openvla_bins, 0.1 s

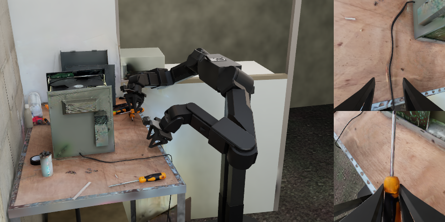R -166 -1 2000, -5 93 -37, -82 17 55, 22. L -67 126 1632, -63 65 43, -23 -68 69, 43. Base. Camera 783, 0 -94 -34

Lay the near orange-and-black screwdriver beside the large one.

129 128 125 125 128 127 0 130 123 138 133 131 132 113 128 128 128
